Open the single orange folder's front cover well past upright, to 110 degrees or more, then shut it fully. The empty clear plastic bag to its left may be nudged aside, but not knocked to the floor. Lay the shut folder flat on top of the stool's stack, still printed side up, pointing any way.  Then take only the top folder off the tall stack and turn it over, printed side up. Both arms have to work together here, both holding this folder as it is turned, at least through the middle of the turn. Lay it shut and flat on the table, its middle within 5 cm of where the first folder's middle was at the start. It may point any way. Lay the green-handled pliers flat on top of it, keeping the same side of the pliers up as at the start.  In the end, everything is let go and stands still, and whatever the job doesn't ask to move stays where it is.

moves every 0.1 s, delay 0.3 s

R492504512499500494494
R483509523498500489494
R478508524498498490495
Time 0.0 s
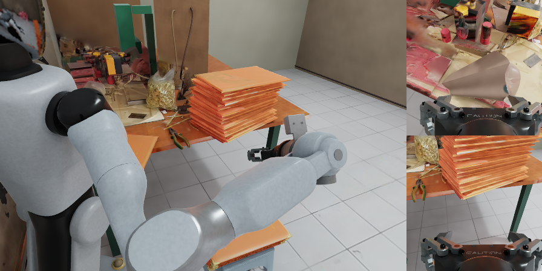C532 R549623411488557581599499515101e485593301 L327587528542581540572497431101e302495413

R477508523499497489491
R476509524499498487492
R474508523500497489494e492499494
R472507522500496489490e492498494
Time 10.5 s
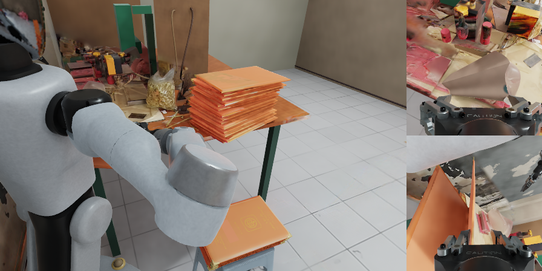C532 R432617439425523562503408538039e499568309 L327587528542581540572497431101e302495413

R503474538496500498500
R503481535491501498500
R502486529492501499500
R502488530491503498500
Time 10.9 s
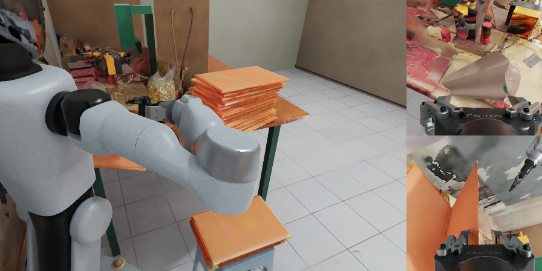C532 R432603454422524558503409542039e511570324 L327587528542581540572497431101e302495413

R503491533487505497500
R502491526491503497500
R502493527491503497500
R503496533487504496500
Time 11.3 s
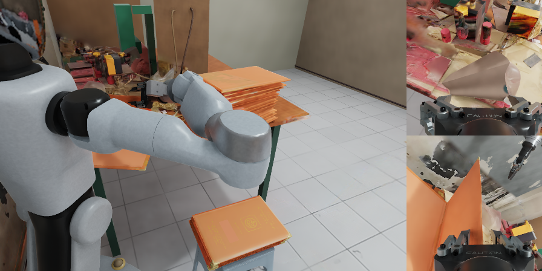C532 R433598467425535556504417556039e519571339 L327587528542581540572497431101e302495413

R502494527491503497500
R503496529491504497500
R503501533487504496500
R502498527491503497500
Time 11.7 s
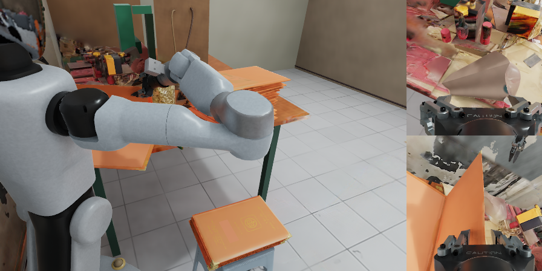C532 R433596479429547553503428569039e524568359 L327587528542581540572497431101e302495413

R504500528491503497500
R503505532487504495500
R502503527490503496500
R503503524491503497500
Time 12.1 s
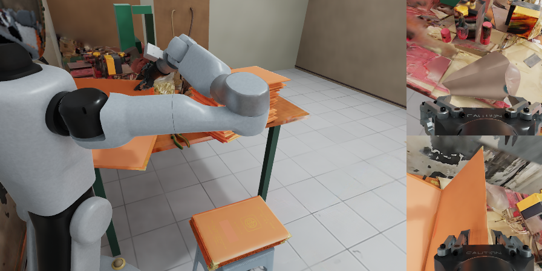C532 R434597490434559547504440580039e525564376 L327587528542581540572497431101e302495413

R504508524490503497500
R503507523491502497500
R504505517493502498500
R503505514495502498500
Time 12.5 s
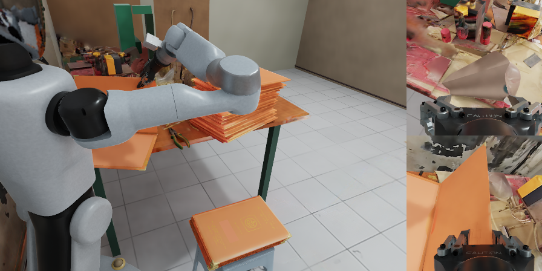C532 R434598499438568541504451587039e523560390 L327587528542581540572497431101e302495413

R502506511495501498500
R502505509495501498500
R502505508496501498500
R502504506497501499500
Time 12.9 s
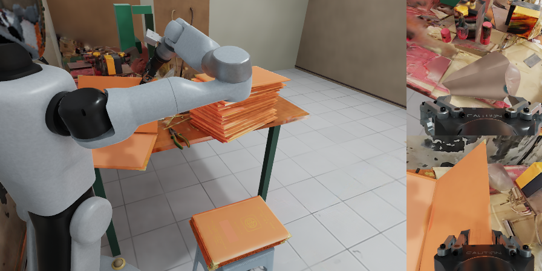C532 R435601505441573535504459591039e519557400 L327587528542581540572497431101e302495413

R502504506497501499500
R502504506497501499500
R501504506497501499500
R501503504
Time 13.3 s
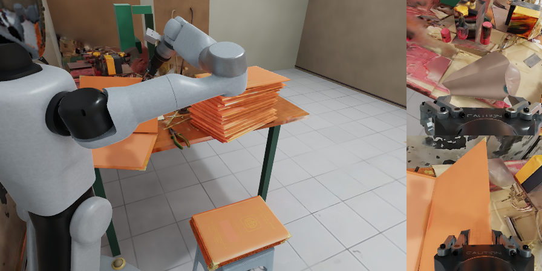C532 R435602508443575532504464593039e517556405 L327587528542581540572497431101e302495413

R501502501
hold
hold
hold
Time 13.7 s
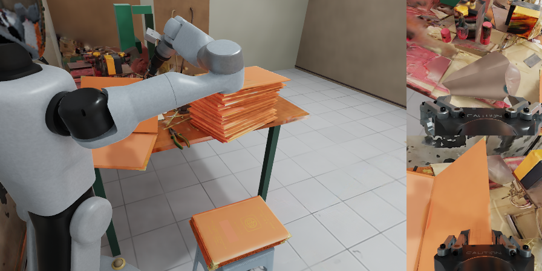C532 R435603510443577530505466594039e516555406 L327587528542581540572497431101e302495413

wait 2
R501495487505498501500
R500489475511497503500
R499488466514496505500
R496489463515496505500
R497494472511497503500
R496497471511496503500
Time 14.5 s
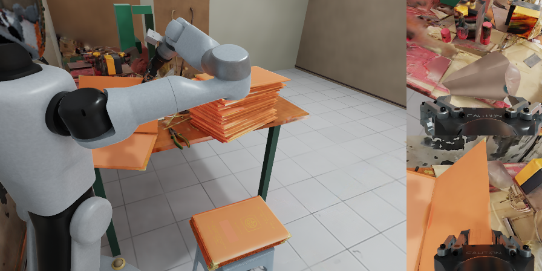C532 R436599503440570538504455589039e520558395 L327587528542581540572497431101e302495413

R496497467513496505500
R498498472510497504500
R497499471510496503500
R497498468514496503500
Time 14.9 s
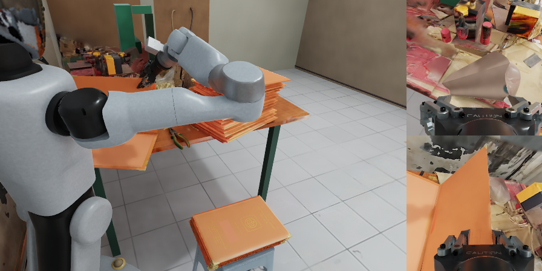C532 R435597493435560547503441581039e524563379 L327587528542581540572497431101e302495413

R498500473510497503500
R496504471510496503500
R498505467513496503500
R499507471509497503500
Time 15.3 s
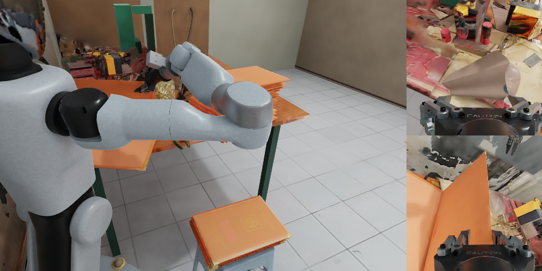C532 R434596479430548553503428569039e524568358 L327587528542581540572497431101e302495413

R497508472510496503500
R498509469513495503500
R498510472509496503500
R498512474507498502500
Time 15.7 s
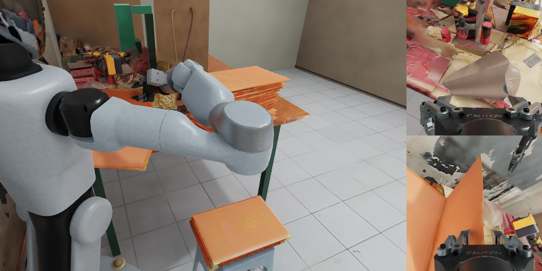C532 R434597470426537556502418557039e521570343 L327587528542581540572497431101e302495413

R499515471508499500500
R498517469507499501500
R497519472505500501500
R498523473503500501500
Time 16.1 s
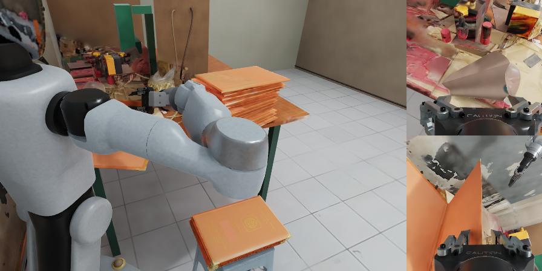C532 R434601458422527557501410544039e515571329 L327587528542581540572497431101e302495413

R498524472502500501500
R499515483
R498516486501501501500
R498524483503501500500
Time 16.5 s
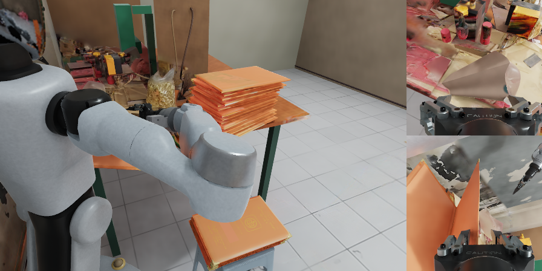C532 R433610447422522559500407536039e507570317 L327587528542581540572497431101e302495413

R499530479502502500500
R500517487
R500518490501502501500
R499527488503503499500
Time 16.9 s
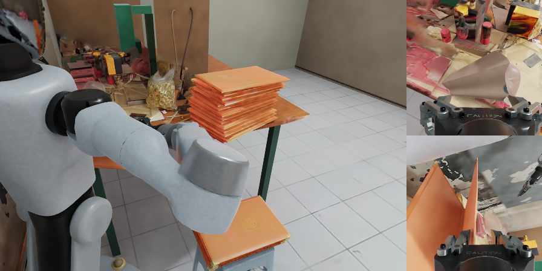C532 R432619440423521560500406533039e502569312 L327587528542581540572497431101e302495413

R500534486502505499500
R501519492502503500500
R501520493501502501500e508496508
R501528492502502500500e513497514
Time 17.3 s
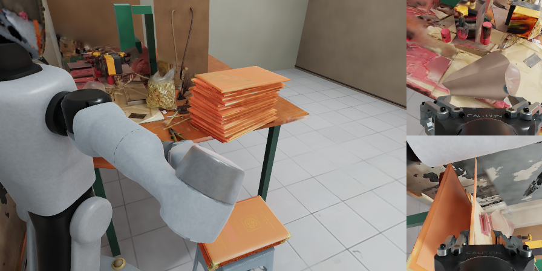C532 R432629435426520564500405530039e500569309 L327587528542581540572497431101e302495413

R499528490500502500500
R500520486
R499516482
R501514477
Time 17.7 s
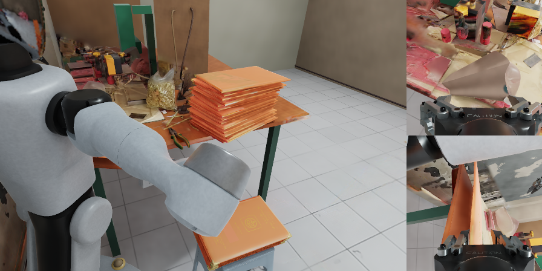C532 R432638432428518567501404527039e501569311 L327587528542581540572497431101e302495413

R500510474
R504508484503504500500
R509508494506508499500
R511508498507509498500
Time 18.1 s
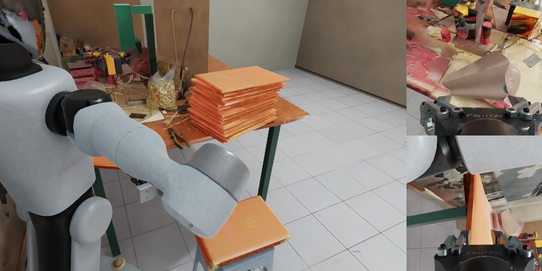C532 R432644424428518567501404527039e500568310 L327587528542581540572497431101e302495413

R510507498508510499500
R510507498508510499500e489512490
R510508497507509499500e488514489
R511507499508509498500
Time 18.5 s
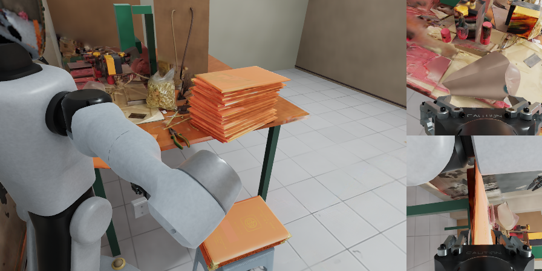C532 R435647421436513576501402518039e496568306 L327587528542581540572497431101e302495413

R511508498508510498500
R503506508507508499500
R495505519505505499500
R490500525503502500500
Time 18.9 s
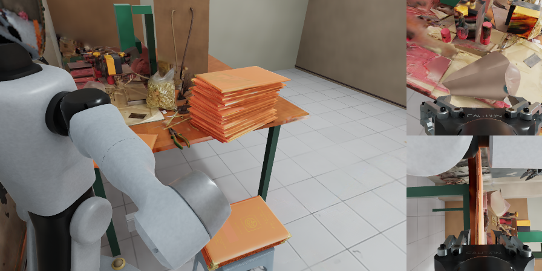C532 R439649420448505585500400506039e492574303 L327587528542581540572497431101e302495413

R488498523
R490497518
R496497509501500500461
R500498502501500500461
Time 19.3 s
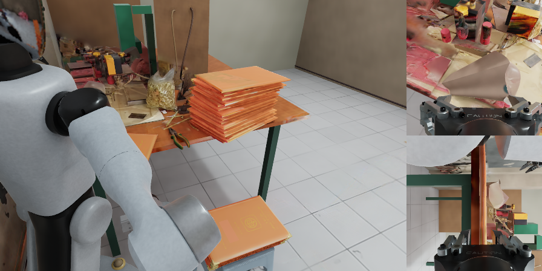C532 R436651429453501588500400501039e489584301 L327587528542581540572497431101e302495413

R500499500500500500473
R501502500500500499487
R501502500500500499487
R501501500500500499487
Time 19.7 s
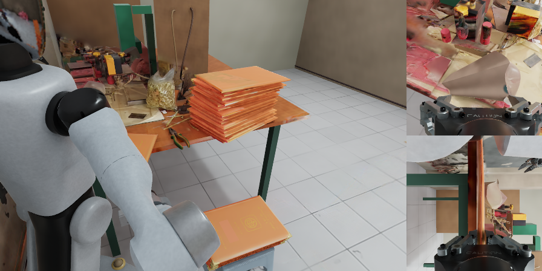C532 R435650431453499588500400500014e489587302 L327587528542581540572497431101e302495413

R500497500
R500493500
R506483497501500501490
R511474496504500502490
R506479498504500502490
R501490500
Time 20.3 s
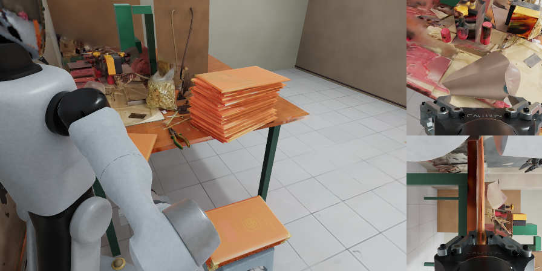C532 R436649430454501589499400500014e489585302 L327587528542581540572497431101e302495413

R499495500
R499495501
R499495501
R498495501
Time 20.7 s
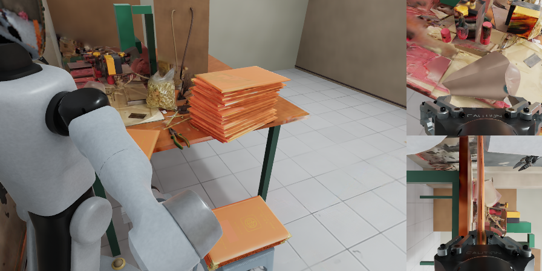C532 R439645429454498589500400498014e490581301 L327587528542581540572497431101e302495413

R499495501
R499497500
hold
hold
hold
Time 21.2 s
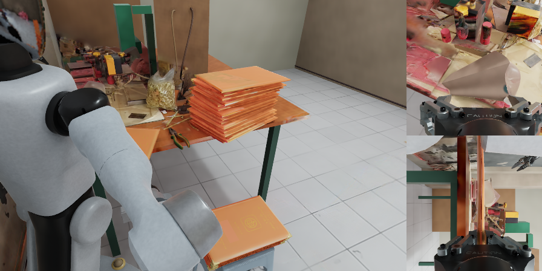C532 R438643430454497589501400497014e490581301 L327587528542581540572497431101e302495413

R514497494500504500490
R528495488500508500490
R534496485499510500490
R521500490499506500490
R521500489499506500490
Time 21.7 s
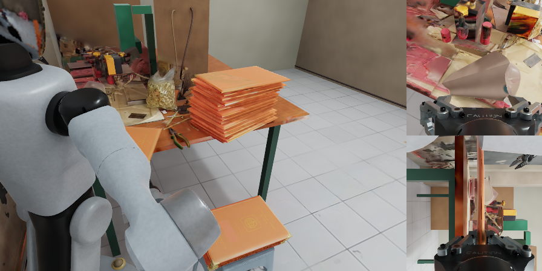C532 R442642428457496590501400496014e488579300 L327587528542581540572497431101e302495413

R528498485500509500490
R534499481499511499490
R524500486499507499490
R523500485499507499490
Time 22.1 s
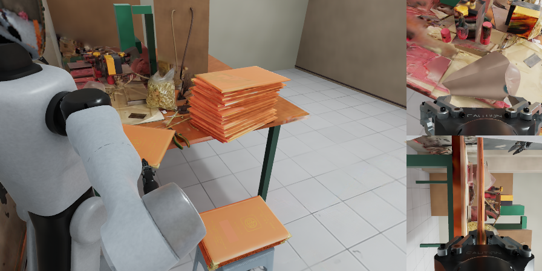C532 R452640423467496594502400496014e483572296 L327587528542581540572497431101e302495413

R527500481500509500490
R531501477499510500490
R522502484499507500490
R521502483499507499490e476496490
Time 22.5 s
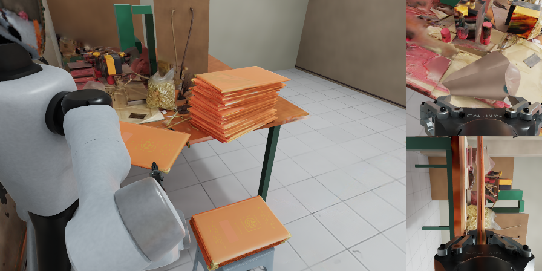C532 R462639417478496597501400496014e476567293 L327587528542581540572497431101e302495413

R525501478500508500490e470496489
R530502474500510499490
R521502482499507499490
R519503480499507500490
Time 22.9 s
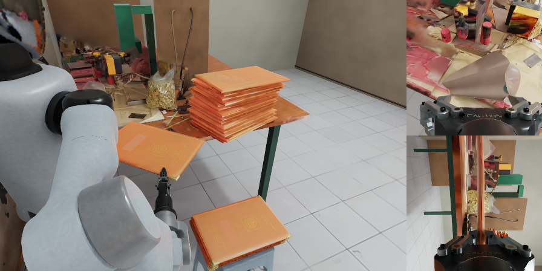C532 R471639409489496599501400496014e468563290 L327587528542581540572497431101e302495413

R523502475500508500490e475499493
R526505470499509500490e469501492
R519504480499507499490
R518504480499506499490
